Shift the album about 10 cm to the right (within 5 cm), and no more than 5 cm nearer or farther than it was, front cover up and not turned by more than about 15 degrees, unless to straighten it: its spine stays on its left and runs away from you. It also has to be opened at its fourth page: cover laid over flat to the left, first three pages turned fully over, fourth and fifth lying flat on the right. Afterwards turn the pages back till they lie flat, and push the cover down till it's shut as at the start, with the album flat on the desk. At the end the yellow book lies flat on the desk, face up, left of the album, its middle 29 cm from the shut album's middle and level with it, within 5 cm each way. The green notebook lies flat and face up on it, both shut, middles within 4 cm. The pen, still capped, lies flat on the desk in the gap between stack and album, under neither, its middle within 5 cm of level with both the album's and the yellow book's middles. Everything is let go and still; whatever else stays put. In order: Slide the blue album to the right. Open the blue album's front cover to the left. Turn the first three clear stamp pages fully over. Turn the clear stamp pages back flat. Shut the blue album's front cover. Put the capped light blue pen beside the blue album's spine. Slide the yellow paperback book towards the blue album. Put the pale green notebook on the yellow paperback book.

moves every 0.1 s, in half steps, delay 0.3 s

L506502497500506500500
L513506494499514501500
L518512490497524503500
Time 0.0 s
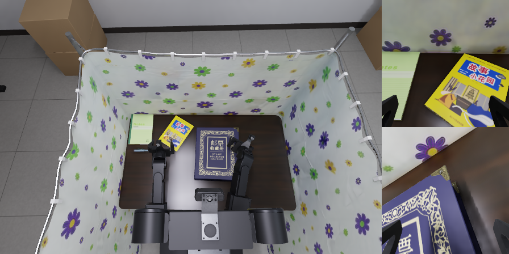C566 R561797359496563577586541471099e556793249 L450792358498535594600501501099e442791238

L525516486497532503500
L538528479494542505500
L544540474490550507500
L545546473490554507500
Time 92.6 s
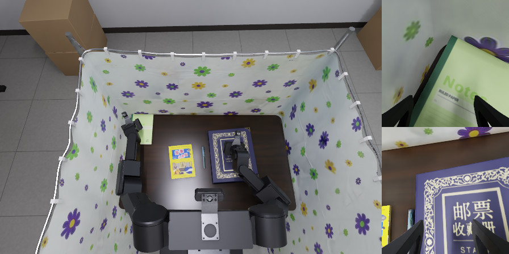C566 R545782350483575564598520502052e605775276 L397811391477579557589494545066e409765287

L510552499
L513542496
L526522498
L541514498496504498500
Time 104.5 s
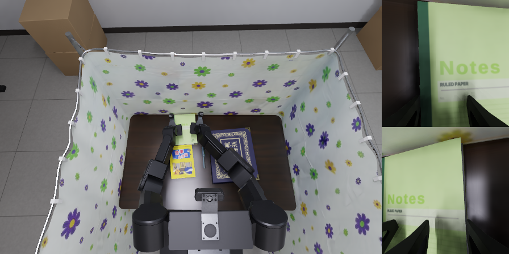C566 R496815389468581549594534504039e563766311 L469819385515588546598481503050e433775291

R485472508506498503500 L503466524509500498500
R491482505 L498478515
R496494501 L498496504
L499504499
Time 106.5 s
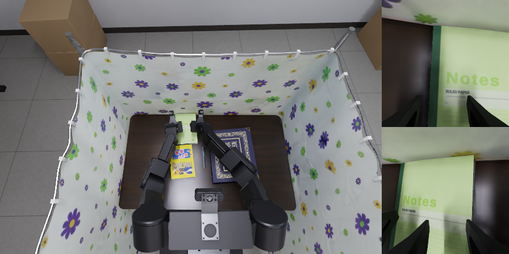C566 R495810391462576552592537514039e566765311 L467813389504585552599489510050e435775294

R501538486493502498500 L499534487
R504530486493502498500 L499522490
R508524488 L502512490496502493500
R509524489 L503510492498504486500
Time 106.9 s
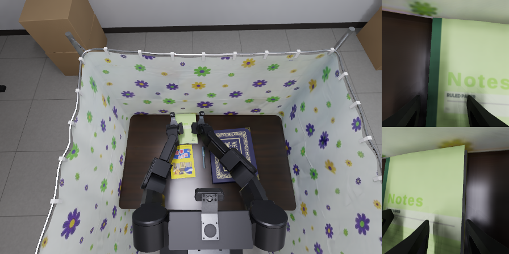C566 R497817391463578551593536513039e565766311 L468819389502585552599491510050e437775294

R509524489 L498508491499504484500
R506520489 L496508490499504484500
R503518489 L502508490499502493500
R503514492 L506508492
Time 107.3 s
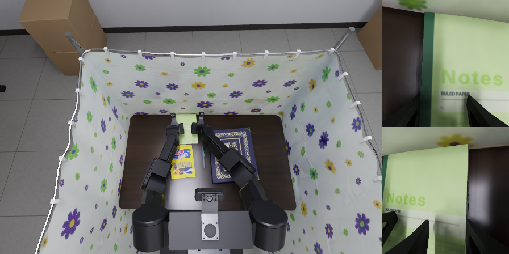C566 R497818391464578551593535512040e565766311 L470820389509585551599485507050e437775293

R503512492 L512508492
R502508496 L516508494
R503504497 L522508494
R503504497 L523506495
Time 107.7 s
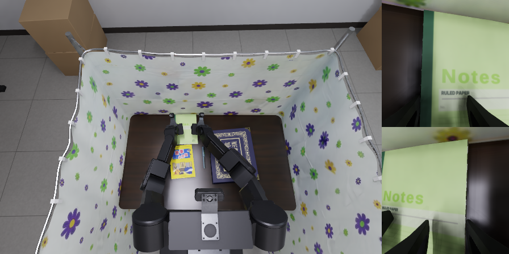C566 R497819390464579550593536511040e565767310 L470820389514585551598480506050e436776292

R503504497 L523506495
R503504497 L523504495
R503504497 L523504495
R503504497 L523504495
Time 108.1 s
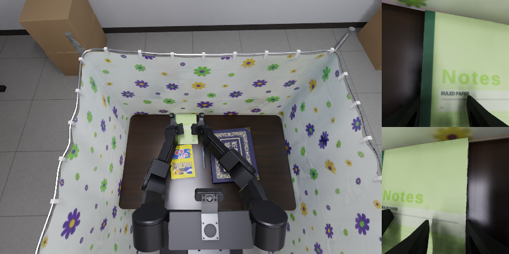C566 R497819390464579550593536511040e565767310 L470820389512585552598481508050e437776292

R503504497 L523504495
R503504497 L523504495
R503504497 L522504494
R503504497 L520504495
R503504497 L520504495
R503504497 L520504495
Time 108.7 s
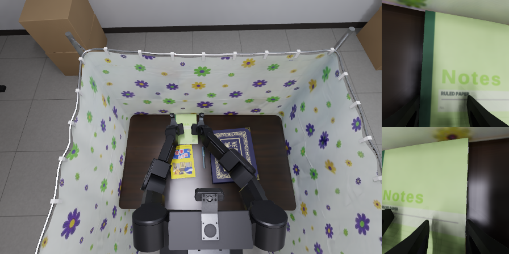C566 R497819390464579550593536511040e565767310 L470820389512585552598481508051e437776292

R503504497 L520502495
R503504497 L520502495
R503504497 L520504495
R503504497 L520504495
R501504499 L520504495
R501504499 L520504495
R499502499 L520502495
R496502498 L520502495
R494502497 L520500495
R493500498 L520500495
R493496501 L520498498
R493494501 L517496498
R493484507 L518490502
R492476510 L518484505
R491466514 L517476506
R489456518 L515470508
R491452519506498503500 L514464509
R488446519508498503500 L511456512
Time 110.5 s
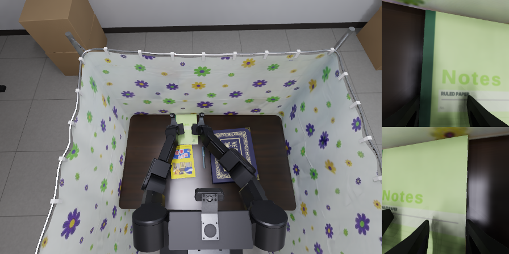C566 R498819389465580549593535510040e565767310 L471820389512585551598481508051e437776292

R486442521508498503500 L509456513507502499500
R482440522511496503500 L505458514507502499500
R480444523511496503500 L504466513
R478444523511496503500 L501468513
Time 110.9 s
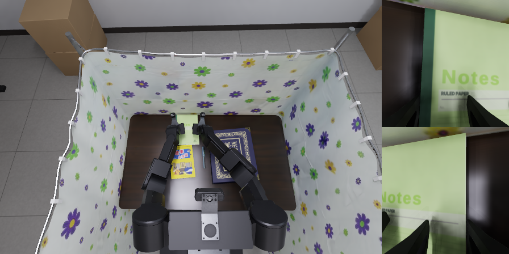C566 R499819389466582546594534507040e565766311 L472818388513586549598480508051e437776293

R475446523511496503500 L499472511
R475448523511494503500e499480520 L499474511
R475448523511494503500e499480520 L499476511
R476448521511494503500 L499476511
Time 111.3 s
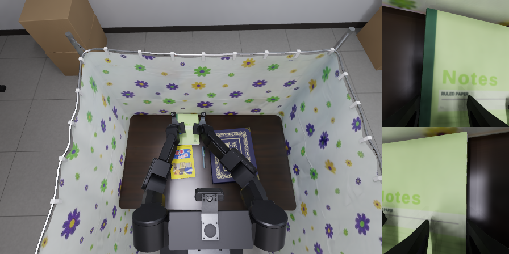C566 R500818388467582546594534507040e566766311 L473816388514586549598480508051e437776293

R476450521513496505500 L499478511
R477458516510496505500 L500484508
R480474507504496504500 L503492503
R486486502 L506498500
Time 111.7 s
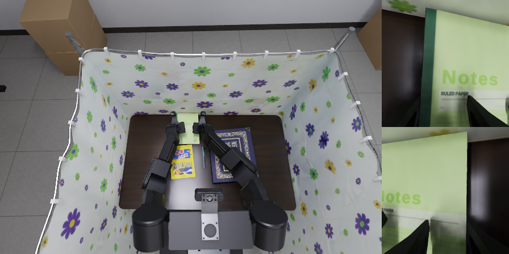C566 R499816390466582547594534508040e567765312 L473815389514586550598480508051e437775293

R487492498 L507498499
R487496498 L507498499
R487496498 L507498499
R489496497 L507498499
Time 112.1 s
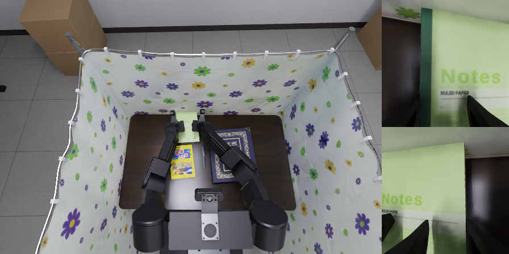C566 R499812392465580549593535510040e567764313 L472813390513585551598480508051e437775294

R489496497 L507498499
R489496497 L507498499
R489496497 L507498499
R489496497 L507498499
R489496497 L507498499
R489496497 L507498499
R489496497 L507498499
R487496480 L504498480
R485496460 L499498460500500500500
R479500430 L495500432
R480518400497494500500 L493514406497500500500
R477522386496492501500 L492512399
R477514391499494501500 L493502403501500499500
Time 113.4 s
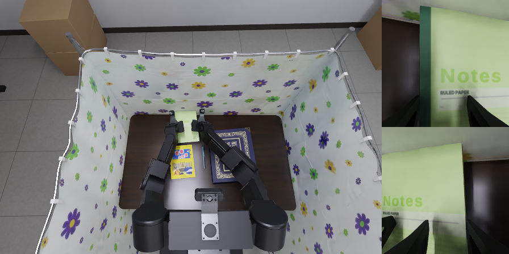C566 R497808390465578551593535510040e568765312 L471810387512584552598480508051e435776291

R478508396499494501500 L493494406
R477510391496492501500 L492496402
R477512388496492501500e506540441 L492498402501500499500
R476512390497494503500e500542438 L492498402e488518409
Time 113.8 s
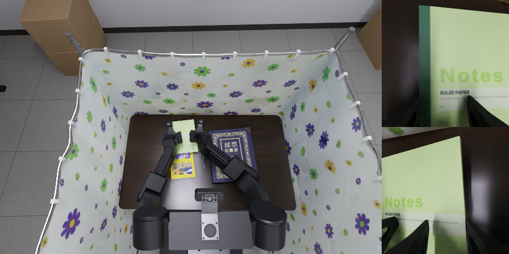C566 R495809373465579551593535511040e571772303 L468812369511585551598481510051e430782276

R473514387496494504500 L491498403499498499500
R472512388496492501500 L488500403
R477518403496492501500 L493502420
R480524415496494501500 L493510433
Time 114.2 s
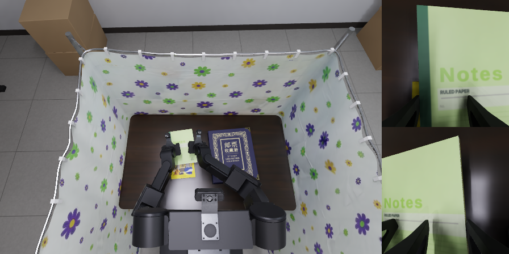C566 R492809355464578551593535512040e572778294 L466812351511585552598481511051e426785260

R485534430494496500500 L500518449
R485540438494496500500 L499524457
R487544450494496500500 L502526469
R489548456494496500500 L503526476
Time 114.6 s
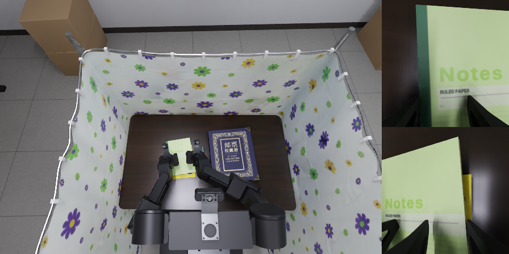C566 R490810342463578550593535514040e572782288 L463813337510585552597481512051e423786247

R502544466497498481517 L498516483
R516542472498500464517 L492512485
R512530486502498460519e471484540 L479508489
R519518509506500462510e474478548 L472508490
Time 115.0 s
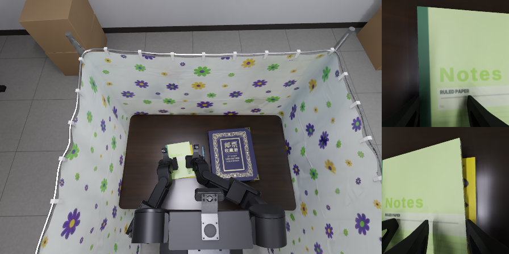C566 R489814337464578551593534514044e571784284 L463816333511584552597480511051e423785241

R519522507501504472506 L471508491498496504500
R521528502500502479500 L469512490498496504500
R527506506499504487500 L468496491498494504500
R529482506499504490500 L462480491496494504500
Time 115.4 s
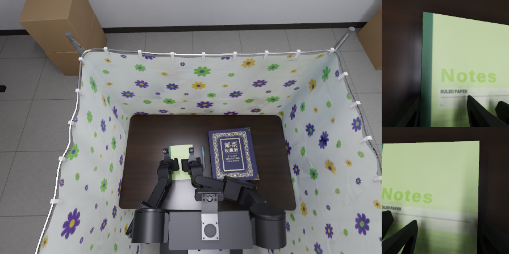C566 R488815333479583551598515517065e566781290 L465816332514584552597478509051e422785241

R540448518503506494500 L456452496500496503500
R549426521507506499500e535476530 L447434504506496503500
R588424534513512505492e571488504 L438414513516496497500
R614436537512522513492 L437402522523498490500
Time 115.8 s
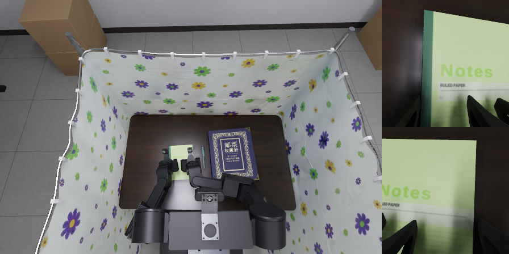C566 R489812333484585550598510516066e566778295 L464813330516585550597477509051e421785240

R628442540514524512490 L431404525526496490500
R619446536515522511495 L434416519525496491500
R588460528511518509495e564506461 L447442513517496492500
R570476520505514506500e545514457 L453464508511494498500
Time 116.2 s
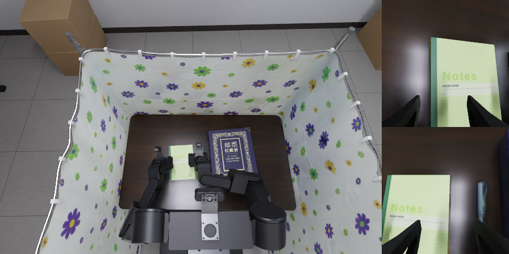C566 R501794338481578559598515511056e575775299 L458797332523578558595469505051e414781239

R549508504499512501500 L465492500503494500500
R531520499496508496500 L470504497497494503500
R528524501495506494500 L473510497497494506500
R527524503496506493500 L475508499498496504500
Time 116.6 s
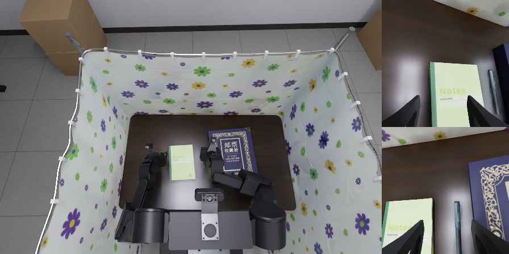C566 R513783343479571567597523506051e585774295 L453784335529568567592462500051e410779238

R528524504497508494500 L476508497498496504500
R527524503496506496500 L475510499497494506500
R521522500496506496500 L482510498
R513516499497504497500 L492506500
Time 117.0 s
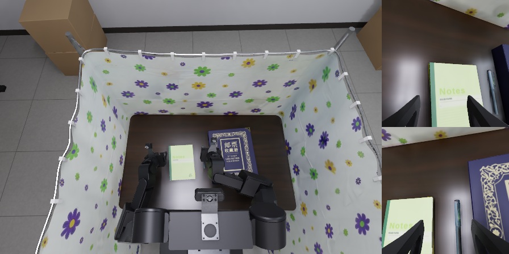C566 R514783343479571567597523506051e586775294 L452784335529568567592462500051e410779237

R506510500 L493506498
R503508500 L494504500
R504504502 L494504500
R504500502
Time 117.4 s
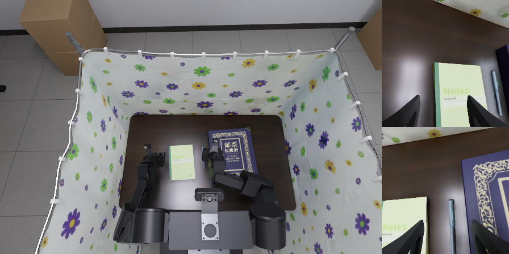C566 R516785343482572567598522503051e587775293 L451784335527569567593463501051e409778237

hold
hold
hold
hold
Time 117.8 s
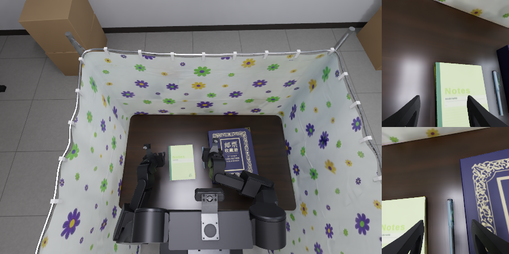C566 R517785343482572567598521503051e587775293 L450784335526569567593463502051e409778236

hold
hold
hold
hold
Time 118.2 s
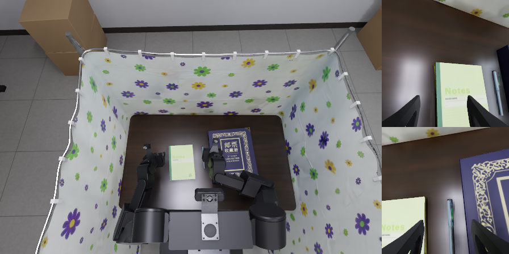C566 R517785343482572567598521503051e587775293 L450785335526569567593463502051e409778236

hold
hold
hold
hold
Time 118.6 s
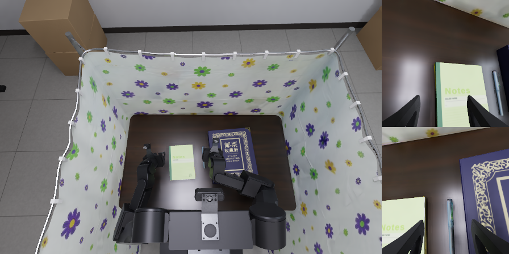C566 R517785343482572567598521503051e587775293 L450785335526569567593463502051e409778236

hold
hold
hold
hold
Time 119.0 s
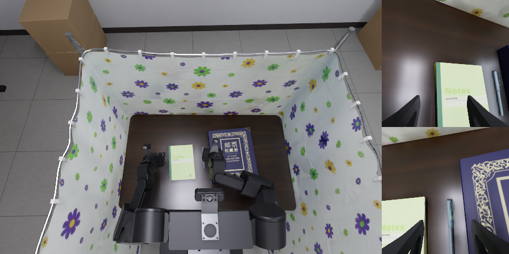C566 R517785343482572567598521503051e587775293 L450785335526569567593463502051e409778236

done
